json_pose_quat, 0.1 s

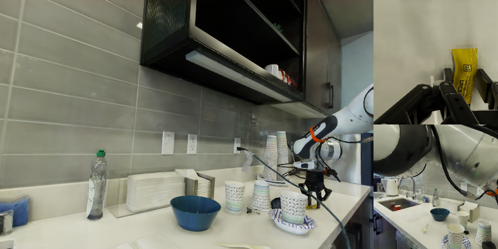R 499 -541 12, 0 0 -100, -100 10 0, 28. Camera 232 538 287, 76 -65 8, -66 -75 7
{"arm": {"position": [0.499, -0.541, 0.012], "rotation": [0.003, -0.672, 0.741, 0.000], "gripper": 0.028}}

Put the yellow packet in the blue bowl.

{"arm": {"position": [0.497, -0.543, 0.020], "rotation": [0.003, -0.672, 0.741, 0.001], "gripper": 0.000}}
